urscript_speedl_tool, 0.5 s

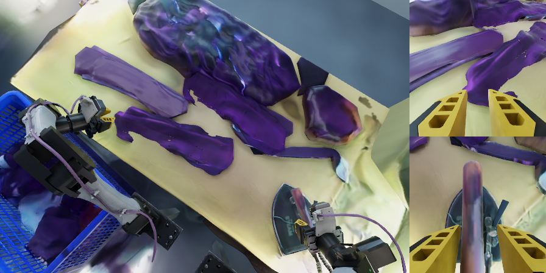R 318 786 -48, -10 84 54, 97 -3 23, 48. L -327 806 295, 70 57 43, 53 -1 -85, 26. Camera 888, 0 96 26, 100 0 0

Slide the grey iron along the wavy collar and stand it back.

speedl(in_tool([0.005, 0.003, -0.139, 0.00, 0.01, 0.00]), a=5) # right
rq_move(74) # right
speedl(in_tool([0.000, 0.000, 0.000, 0.00, 0.00, 0.00]), a=5) # left
rq_move(183) # left
